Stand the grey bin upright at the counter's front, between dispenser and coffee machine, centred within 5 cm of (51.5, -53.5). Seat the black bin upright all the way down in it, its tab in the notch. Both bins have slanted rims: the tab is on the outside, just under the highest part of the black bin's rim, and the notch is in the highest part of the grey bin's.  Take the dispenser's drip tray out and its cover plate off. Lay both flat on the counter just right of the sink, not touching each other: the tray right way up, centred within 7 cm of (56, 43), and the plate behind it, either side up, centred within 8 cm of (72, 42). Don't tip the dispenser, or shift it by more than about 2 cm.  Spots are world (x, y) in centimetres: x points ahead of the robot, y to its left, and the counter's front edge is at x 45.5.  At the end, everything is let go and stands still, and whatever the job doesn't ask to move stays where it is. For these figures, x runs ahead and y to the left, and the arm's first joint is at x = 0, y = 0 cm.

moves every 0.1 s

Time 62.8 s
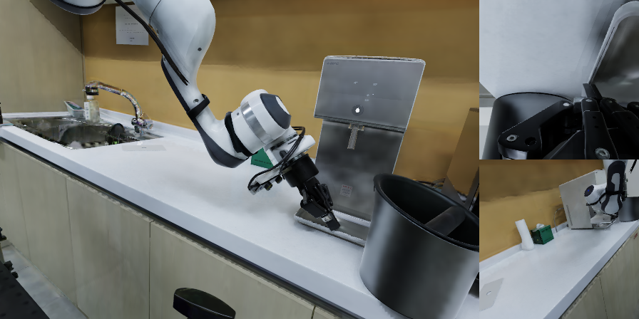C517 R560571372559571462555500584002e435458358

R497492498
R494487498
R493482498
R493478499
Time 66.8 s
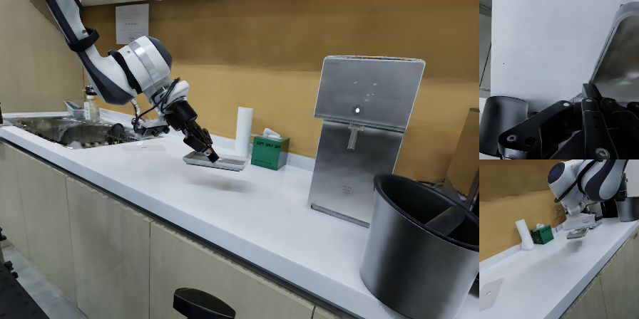C517 R486551415570570484519504598002e401432341

R423495544502484501499
R424496543501484501499
R423497541501483501499
R424498542501483501499
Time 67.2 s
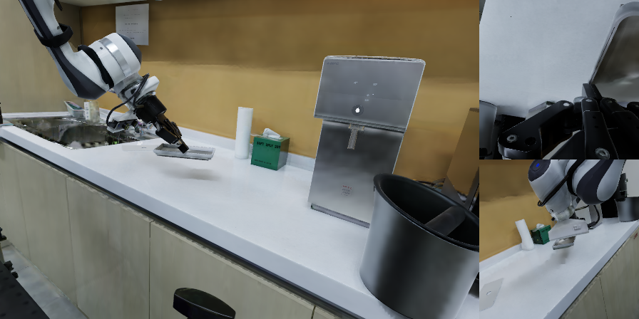C517 R463551430571570497500504600002e397432340

R424498542501483501499
R425499542501483500499
R425501541500484500499
R425505541499484499499
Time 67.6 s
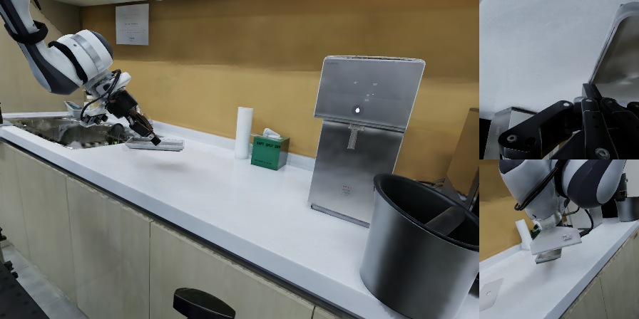C517 R439551443570571510482503598002e391432341

R425509541499485499499
R424513541498485499499
R425517540498487499499
R426520539498489500499
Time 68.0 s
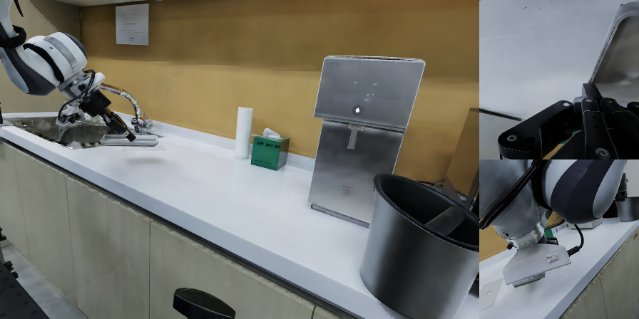C517 R416553454568570521467504594002e385436346

R433524534498492500499
R440527529498494500499
R456530521498496500499
R468531515
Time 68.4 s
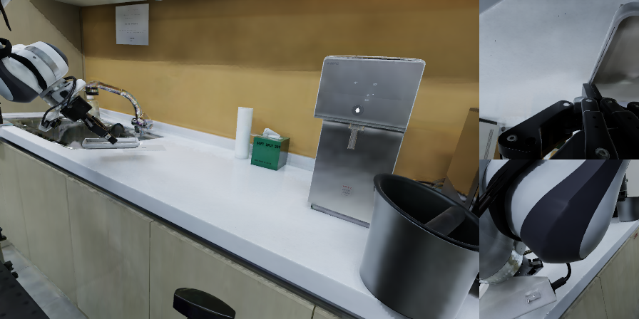C517 R400559462567570526459505591002e378441352

R482529509
R490527504
R493524501500502502499
R494522500501502503499
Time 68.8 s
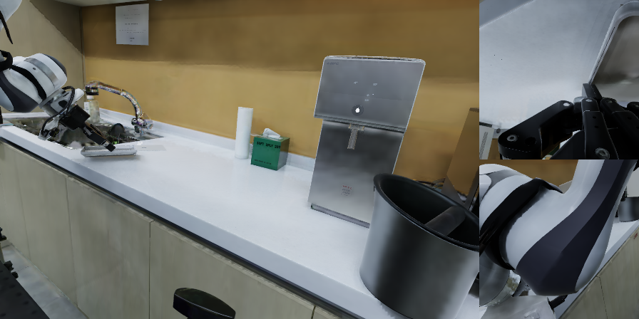C517 R397567464568569525458508590002e375446357

R493516500502502503499
R493512500502502504499
R493508501502502504499
R493506500502501504499
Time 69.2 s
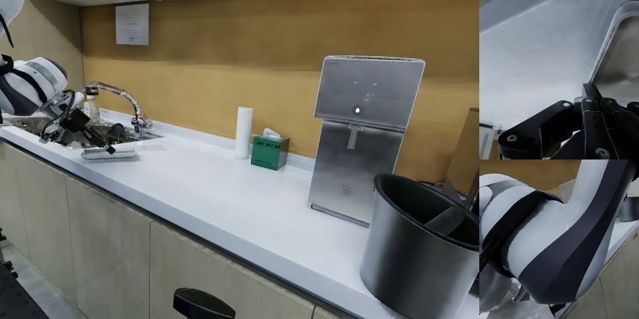C517 R397569464568569525459508591002e375448358

R493507500502501504499
R493507499502501504499
R494506499502501504499
R495505498501501503499
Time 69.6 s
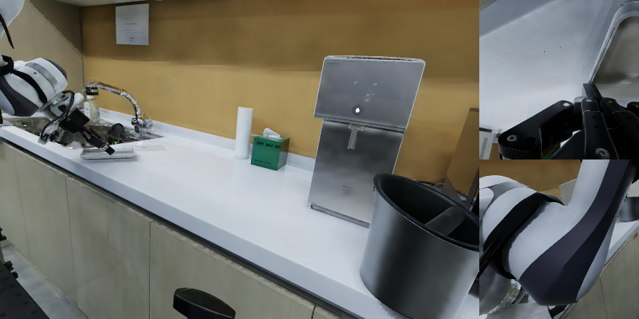C517 R396570465567570526459506591002e375448359

R497503497
R499502497
R500502497
R500501497
R500501497
R500501497
R500501497
R500501497
R500501498
R501500498
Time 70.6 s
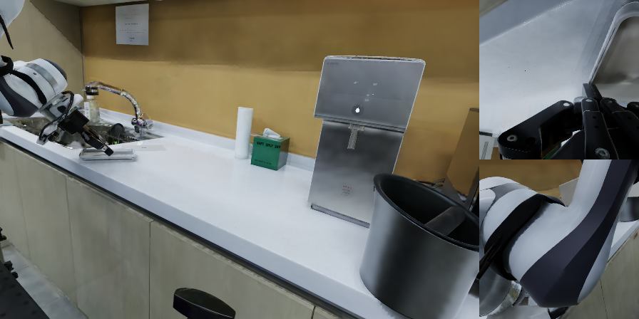C517 R395571464566571525459505591002e375448359

hold
hold
R501499499500500500514
R501499499500500500508
R500487499499500502507
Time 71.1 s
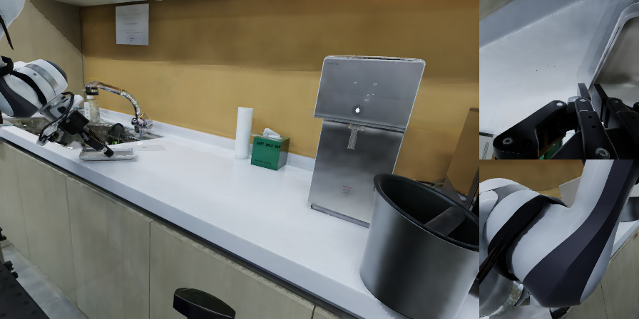C517 R395571463566571525460505591011e375448358

R499475501499500503500
R499455501496500510540
R499438501493500515540
R501431500492500517540
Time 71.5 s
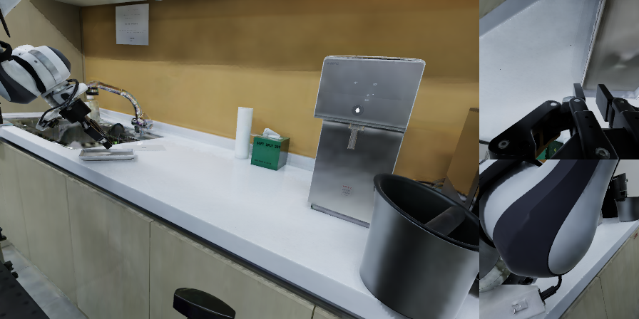C517 R394564464560577522461504592021e378444355

R502431498492499516540
R502445496493499510540
R500461495494499505540
R498480495496499502540
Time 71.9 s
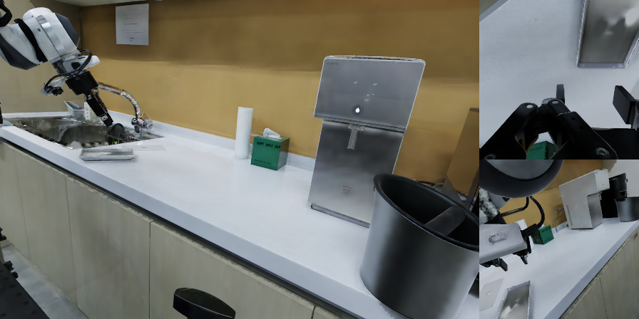C517 R395545464547586518460502592059e386436347

R498492497496499500534
R499498498496500499525
R501499498496500498517
R502499498497500498508
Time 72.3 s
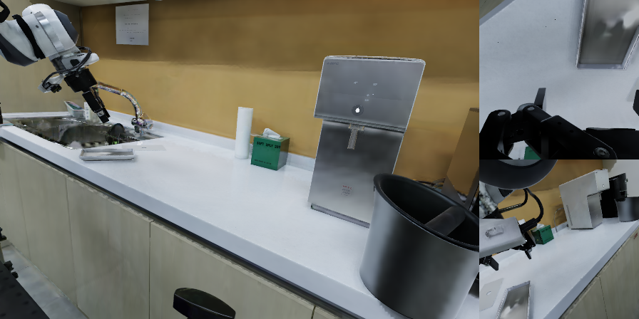C517 R394544464546587518460502591088e386435346

R502498499497500498500
R501498501
R500498502
R500498504
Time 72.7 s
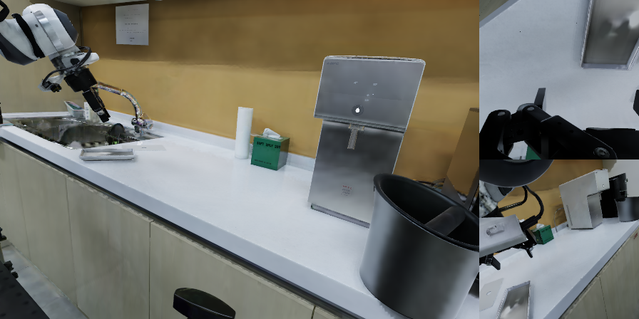C517 R395543463547587516460505591088e386435346

R499499504
R499501503
R499502502
R499503501
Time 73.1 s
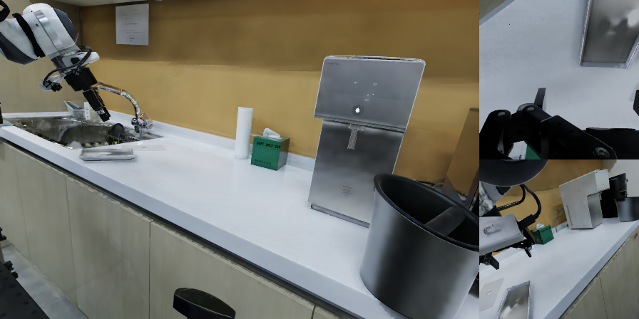C517 R395543463547587516460506591088e386436346

hold
hold
hold
hold
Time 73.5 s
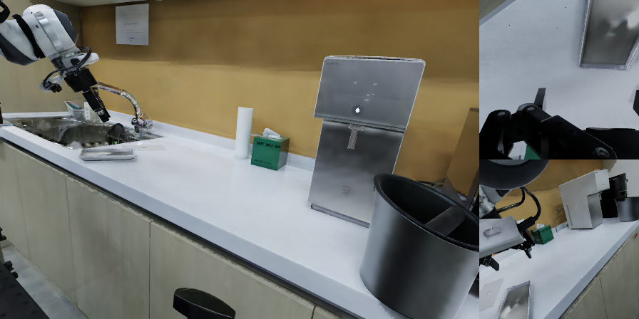C517 R395544464548587516459506591088e386436347

hold
hold
hold
hold
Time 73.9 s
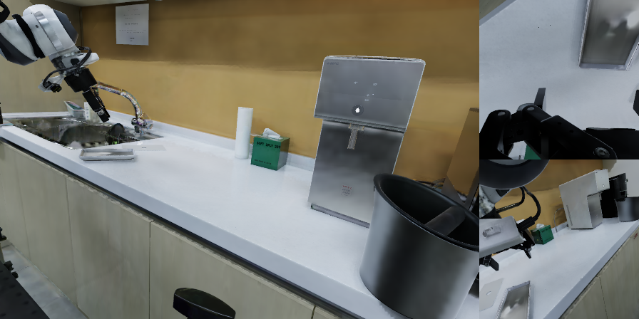C517 R394544464547587516459506591088e386436347

hold
hold
hold
hold
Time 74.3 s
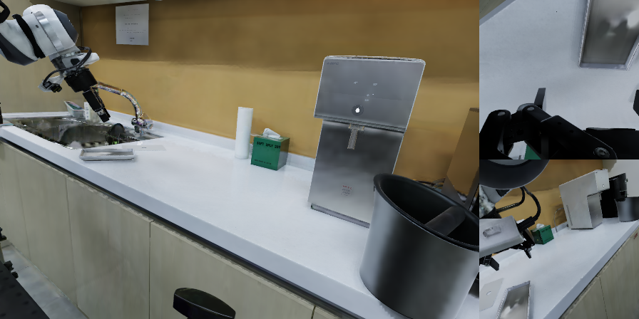C517 R395544464548587516459506591088e386436347

hold
hold
hold
hold
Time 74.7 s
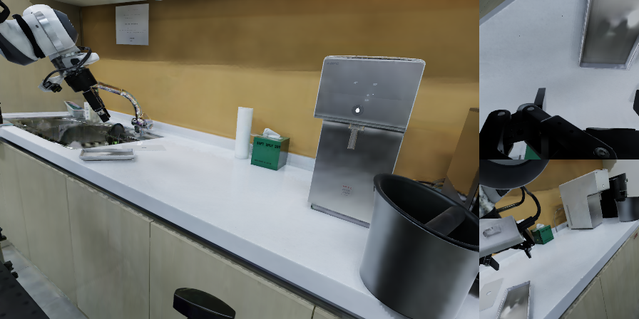C517 R395544464548587516459506591088e386436347

done
